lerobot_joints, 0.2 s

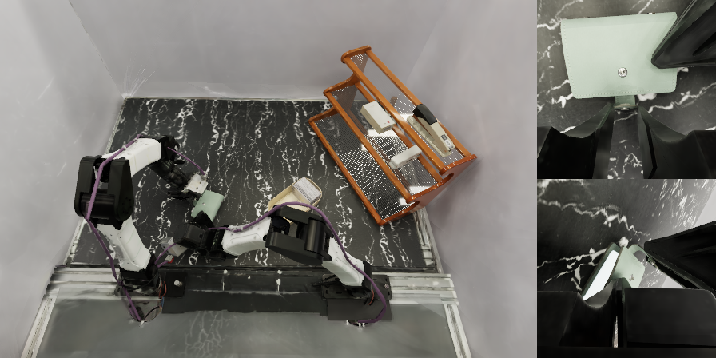R joints 79 127 78 5 32 -63, 213 183 29, 64 50 -58, 45 37 81, 0. L joints -5 105 67 -66 34 112, 271 212 35, -24 -54 -81, -93 38 2, 22. Camera -179 -40 931, 51 0 -86, 1 -100 1
{"right_j1.pos": 79.2, "right_j2.pos": 127.2, "right_j3.pos": 78.1, "right_j4.pos": 5.0, "right_j5.pos": 32.4, "right_j6.pos": -63.1, "right_grip.pos": 0, "left_j1.pos": -4.9, "left_j2.pos": 105.3, "left_j3.pos": 67.1, "left_j4.pos": -65.8, "left_j5.pos": 34.0, "left_j6.pos": 111.7, "left_grip.pos": 24}

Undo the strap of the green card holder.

{"right_j1.pos": 79.2, "right_j2.pos": 127.2, "right_j3.pos": 78.1, "right_j4.pos": 5.0, "right_j5.pos": 32.4, "right_j6.pos": -63.1, "right_grip.pos": 0, "left_j1.pos": -4.7, "left_j2.pos": 106.7, "left_j3.pos": 67.2, "left_j4.pos": -64.4, "left_j5.pos": 32.3, "left_j6.pos": 112.2, "left_grip.pos": 20}
